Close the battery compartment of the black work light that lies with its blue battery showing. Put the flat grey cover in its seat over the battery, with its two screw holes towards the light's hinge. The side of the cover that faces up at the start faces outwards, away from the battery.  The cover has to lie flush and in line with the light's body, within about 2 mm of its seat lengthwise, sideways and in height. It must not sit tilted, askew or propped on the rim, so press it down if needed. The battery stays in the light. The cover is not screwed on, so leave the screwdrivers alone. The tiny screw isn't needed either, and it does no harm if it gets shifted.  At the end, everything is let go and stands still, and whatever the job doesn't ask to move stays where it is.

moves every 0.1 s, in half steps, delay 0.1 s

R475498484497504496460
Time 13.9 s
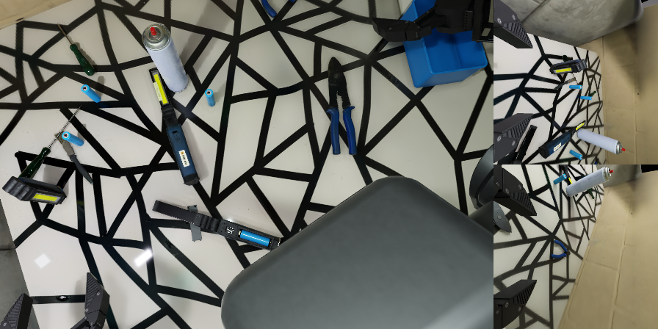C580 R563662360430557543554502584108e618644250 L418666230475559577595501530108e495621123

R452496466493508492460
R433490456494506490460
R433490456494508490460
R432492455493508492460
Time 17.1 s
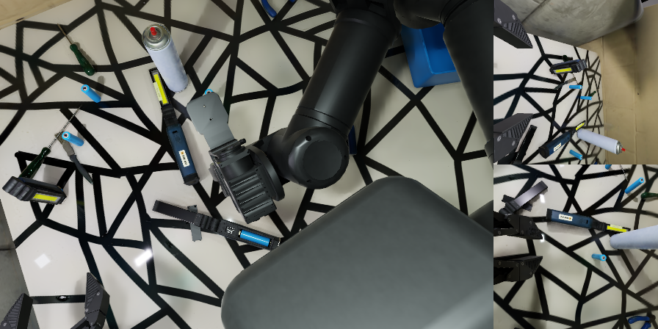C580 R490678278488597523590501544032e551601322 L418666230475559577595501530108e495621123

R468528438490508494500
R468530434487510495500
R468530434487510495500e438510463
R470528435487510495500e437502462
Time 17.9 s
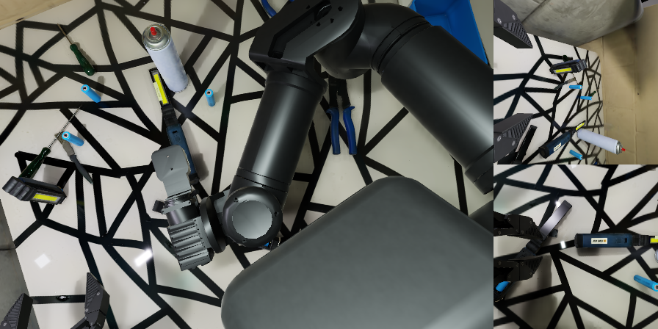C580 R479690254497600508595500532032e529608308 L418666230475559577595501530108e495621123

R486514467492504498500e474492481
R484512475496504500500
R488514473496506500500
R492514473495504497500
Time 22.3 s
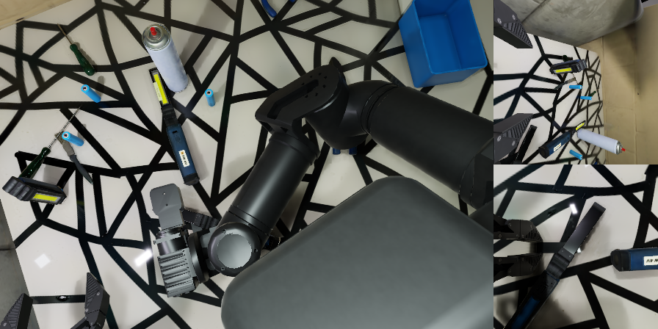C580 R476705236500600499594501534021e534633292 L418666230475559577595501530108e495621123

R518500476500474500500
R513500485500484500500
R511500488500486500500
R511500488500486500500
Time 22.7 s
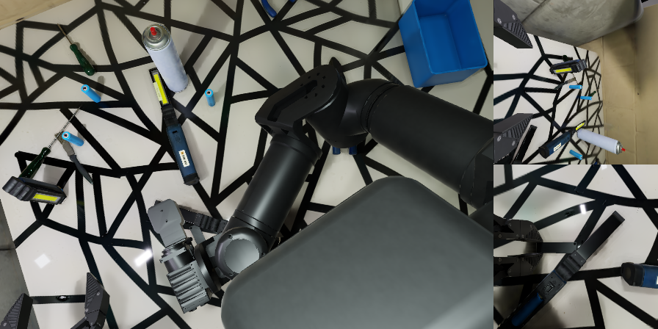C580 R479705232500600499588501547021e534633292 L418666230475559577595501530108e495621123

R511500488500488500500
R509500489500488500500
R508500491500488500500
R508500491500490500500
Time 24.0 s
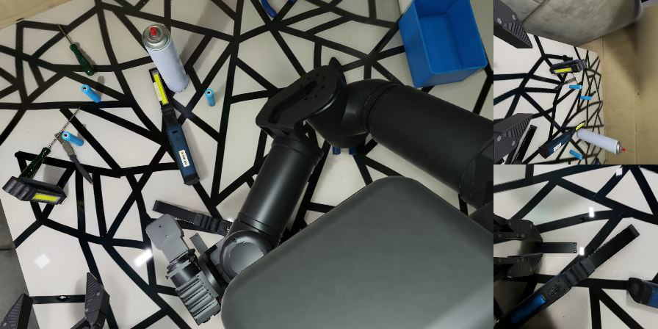C580 R481705228499600498581501558027e534633292 L418666230475559577595501530108e495621123

hold
hold
hold
hold
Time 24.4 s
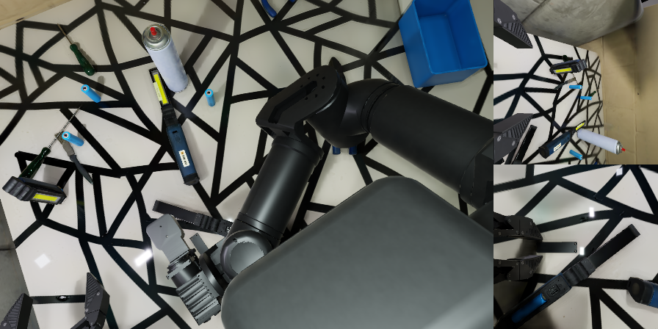C580 R482705229499600498581501558030e534633293 L418666230475559577595501530108e495621123

hold
R488500516
R479500529
R471498534
R480498523e484474516
R483498518e482472515
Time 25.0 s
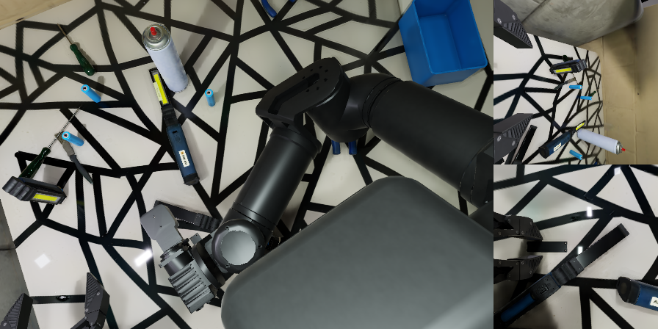C580 R478705233500600498582501558030e534631295 L418666230475559577595501530108e495621123

R485500519
R487500515
R491500511
R490500510e486478508
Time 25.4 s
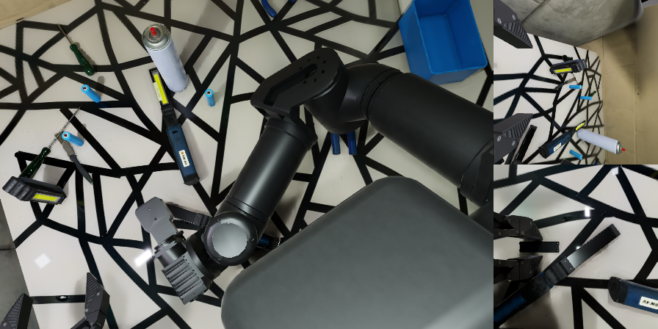C580 R476705236500600499581501558030e532627297 L418666230475559577595501530108e495621123

R490500510e483474509
R489500515
R491500511
R495500504
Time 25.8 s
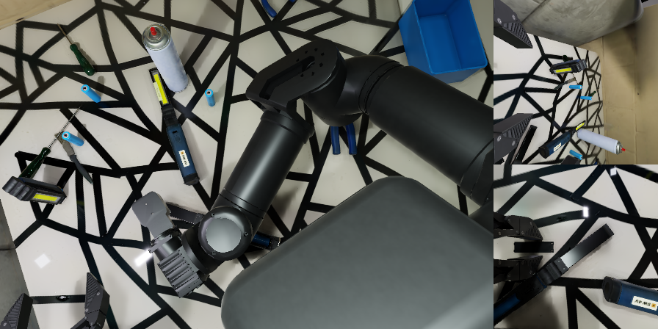C580 R475706238500600499581501558030e531625298 L418666230475559577595501530108e495621123

hold
hold
hold
R498500499500500500489
R498500499500500500489
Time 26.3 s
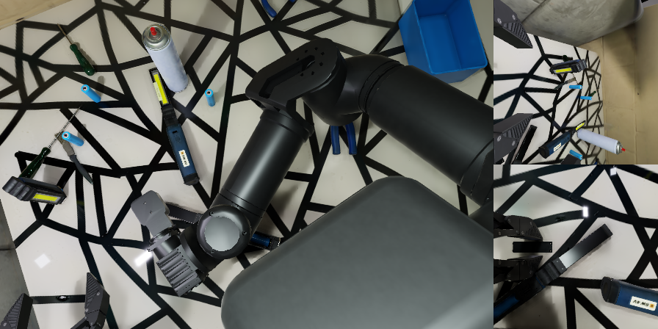C580 R475706239500600499581501558028e530624298 L418666230475559577595501530108e495621123

R498500499500500500491
hold
hold
hold
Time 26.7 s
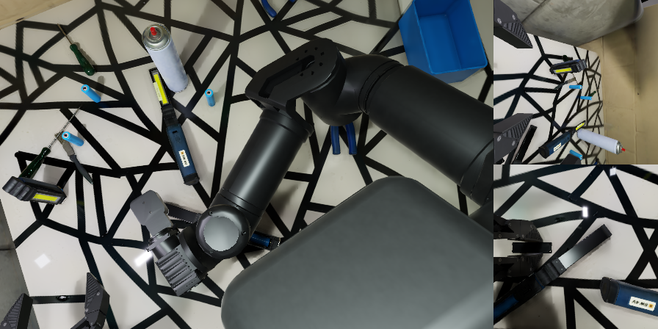C580 R474705239499600499582501558021e530623299 L418666230475559577595501530108e495621123

R506466501500490500500
R512430502500478500500
R521420507501468503500
R532430513501464503500
R552450518502462501500e509432549
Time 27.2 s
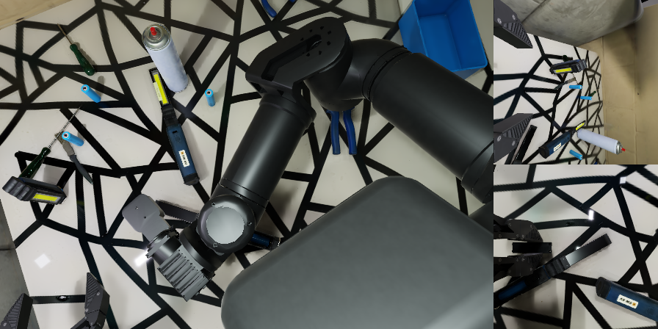C580 R480693239500600498568501574021e531616305 L418666230475559577595501530108e495621123

R557462521501462503500e513428551
R539480520503476502500
R538494519503480499500
R545502514502476501500
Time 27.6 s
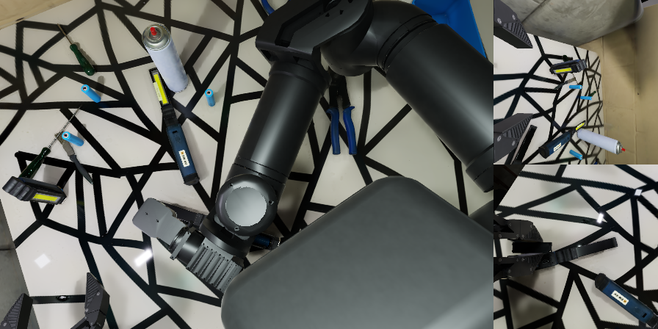C580 R488688241499600498551502586021e533607312 L418666230475559577595501530108e495621123

R547504515502476501500e514462524
R537508512500480500500e506464517
R528508516503484499500
R523510513503490499500
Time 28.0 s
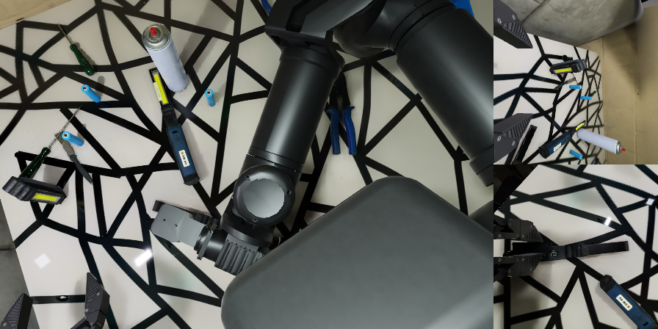C580 R496689243500600499538501592021e536602315 L418666230475559577595501530108e495621123

R518508505502492501500
R516506504500492500500
R513506505500494500500
R510504506500496500500
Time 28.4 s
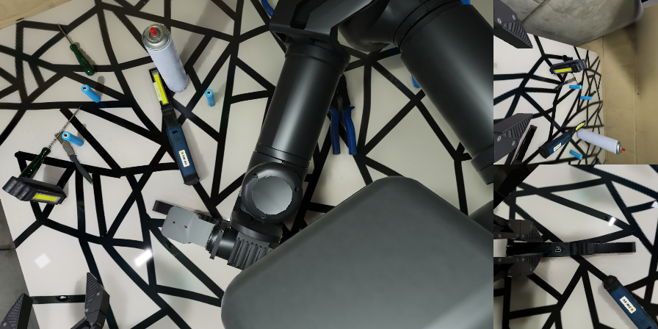C580 R499691244500600499534501594021e537602316 L418666230475559577595501530108e495621123

R511504504500494500500
R511504504502494501500
R509504505
R505502503
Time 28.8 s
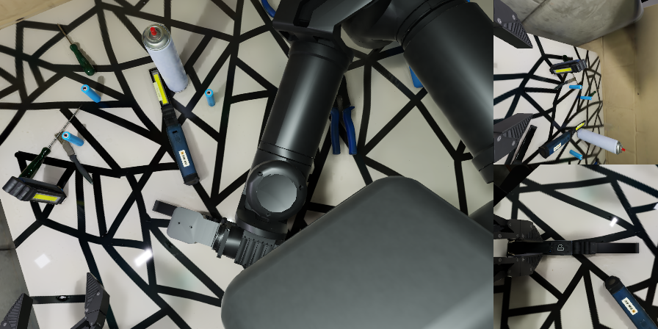C580 R501692245500600499530501595021e538601317 L418666230475559577595501530108e495621123

hold
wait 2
R502510501
R503518499
R505520496
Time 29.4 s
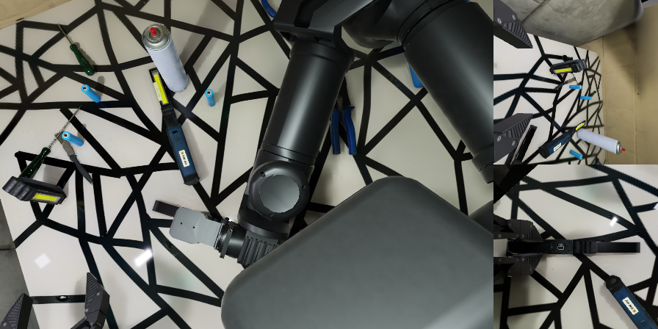C580 R501693245499600500530501595021e538602317 L418666230475559577595501530108e495621123

R502518497
R499516497
R499514497
R499510497
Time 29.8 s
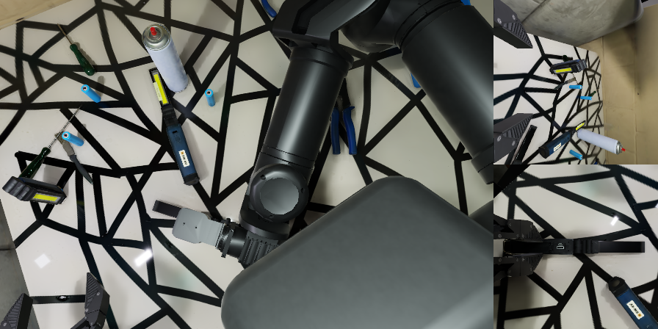C580 R502696245499600500530501595021e538603316 L418666230475559577595501530108e495621123

R499510497
R500512500
R501510498
R501506498e507512499
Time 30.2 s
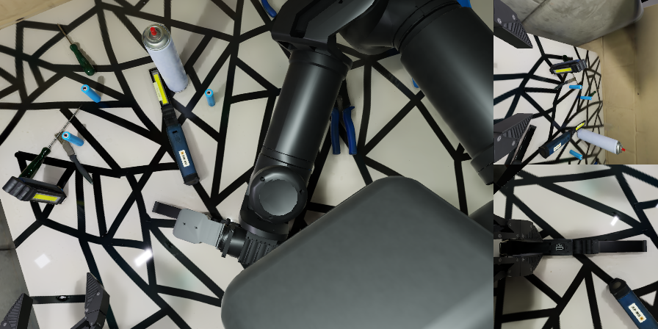C580 R501698245499600499531501595021e538604316 L418666230475559577595501530108e495621123

Re507510499
hold
hold
hold
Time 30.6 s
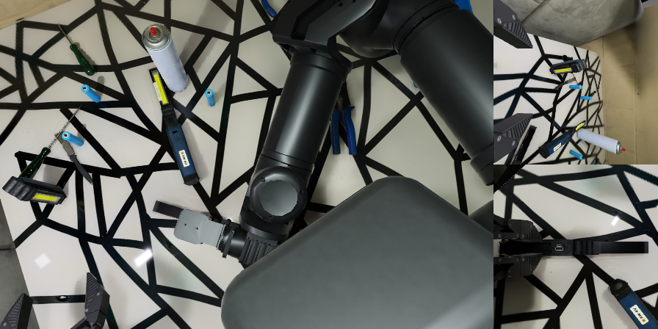C580 R502698245499600499530501595021e538606316 L418666230475559577595501530108e495621123

R500498500500500500507
R500498500500500500507
R500488500500500500506
R500478500
R500482500
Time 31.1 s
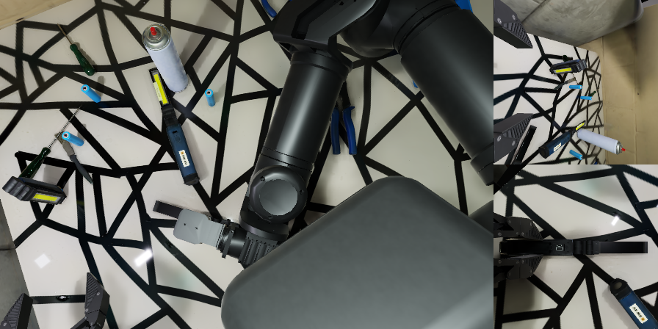C580 R502696244500600499530501595027e539605316 L418666230475559577595501530108e495621123

R500494500
R500500500
hold
R502500501500500500480
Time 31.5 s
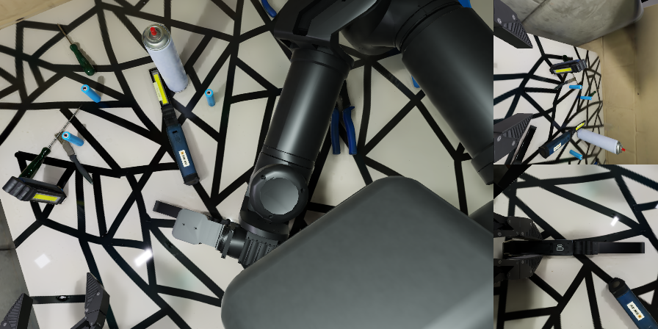C580 R501696245499600499530501595028e539605316 L418666230475559577595501530108e495621123

R502500501500500500480
R502504501500500500485
R500510500
R500514500
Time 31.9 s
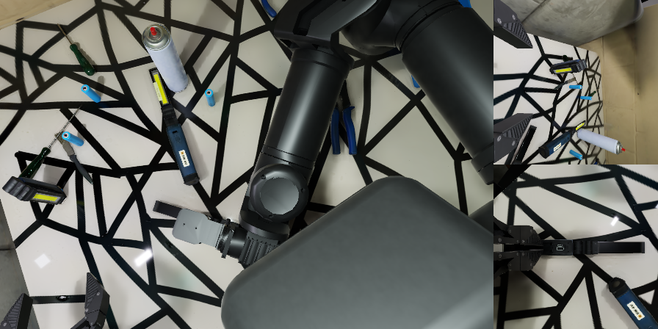C580 R501696245499600499531501595006e539605316 L418666230475559577595501530108e495621123

R500510500
R501508498
R501510498
R501512498
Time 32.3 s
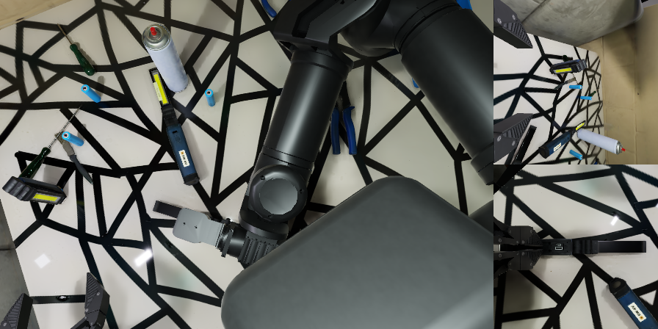C580 R501698245499600500531501595006e539605316 L418666230475559577595501530108e495621123

R501508498
R501504498
R501504498
R501504498
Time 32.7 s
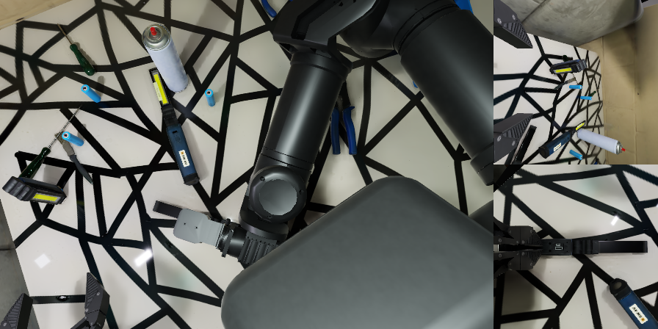C580 R501698245499600500530501595006e539605316 L418666230475559577595501530108e495621123

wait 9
R507466508498500499540
R510428515498500499540
R517426535501500503540
R526448547501500503528
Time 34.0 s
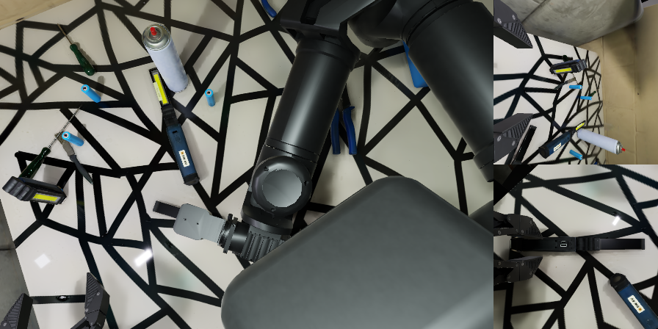C580 R504689247499600499530502595044e543601319 L418666230475559577595501530108e495621123

R531466547500500500516
R532476550500500500508
R536484550e559454526
R537490548e557456521
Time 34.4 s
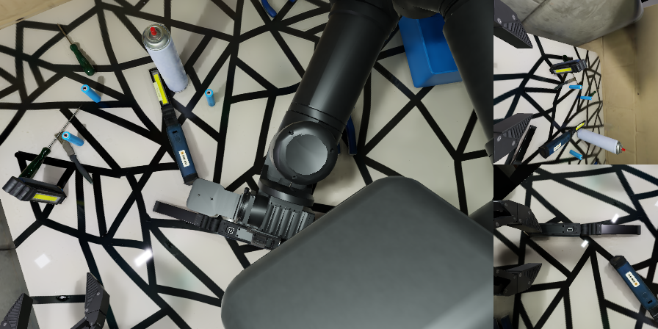C580 R511684257500600498530502595059e553594325 L418666230475559577595501530108e495621123

R523494533
R519496527
R520498525
R520498525
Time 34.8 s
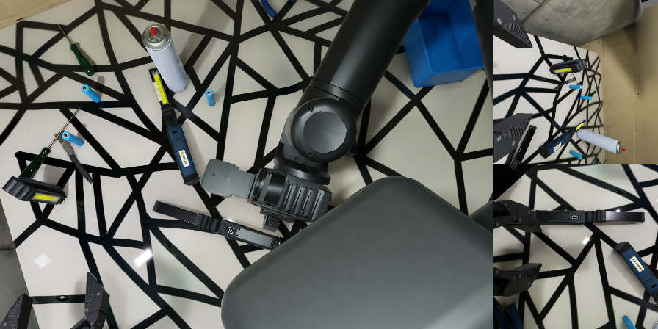C580 R516683263500600499530501595060e561589327 L418666230475559577595501530108e495621123

R516498520
R512498516
R511500513
R508500509
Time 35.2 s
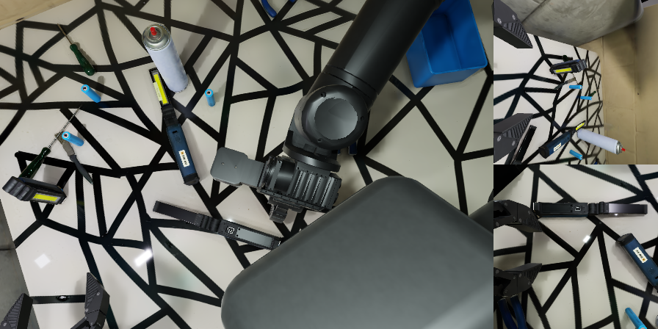C580 R518683267500600499530501595060e566587328 L418666230475559577595501530108e495621123

R508498509
R508498509
R508498511
R505500507
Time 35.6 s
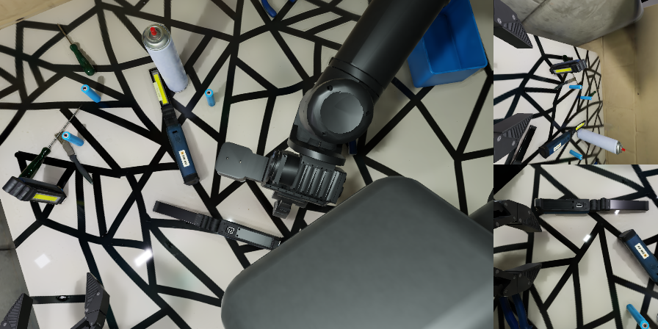C580 R520683268500600499530501595060e569586328 L418666230475559577595501530108e495621123

R503500504
hold
hold
hold
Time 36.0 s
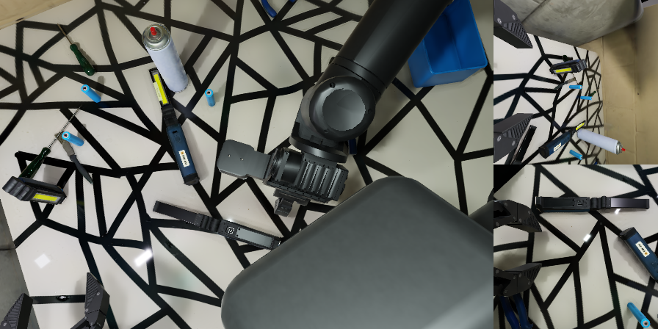C580 R520683269500600499530501595060e570586329 L418666230475559577595501530108e495621123

hold
hold
hold
hold
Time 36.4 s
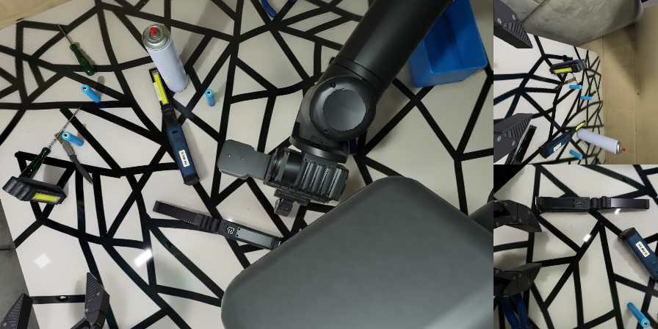C580 R520683269500600499530501595060e570586329 L418666230475559577595501530108e495621123

hold
hold
hold
hold
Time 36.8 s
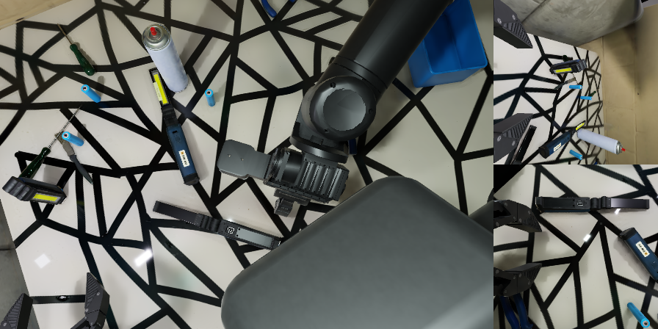C580 R520683269500600499530501595060e570586329 L418666230475559577595501530108e495621123

hold
hold
hold
hold
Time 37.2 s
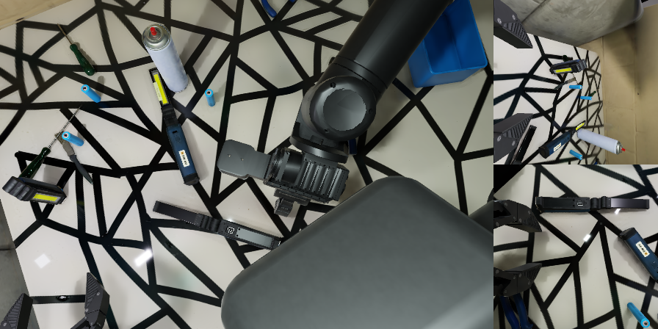C580 R520683269500600499530501595060e570586329 L418666230475559577595501530108e495621123

done
